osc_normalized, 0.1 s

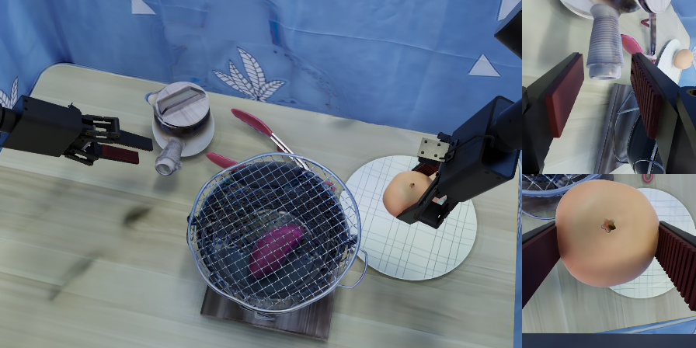R 433 -189 254, 13 26 -96, 98 -19 8, 65. L 514 263 120, 29 -72 -63, 20 -60 77, 38. Camera -5 -47 1024, 49 9 -87, 17 -98 0

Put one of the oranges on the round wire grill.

[-0.164, 0.325, -0.027, -0.002, -0.002, 0.290, 0.43, 0.000, 0.000, 0.000, 0.000, 0.000, 0.000, 0.08]
